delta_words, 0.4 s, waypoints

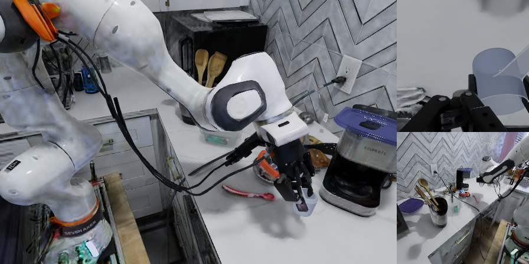R 241 443 361, 41 83 -38, 65 2 76, 44. Camera 574, 0 57 82, 100 1 0

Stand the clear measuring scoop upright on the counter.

R left 7 down 58 near 4 cw 1 tipright 2 close 40
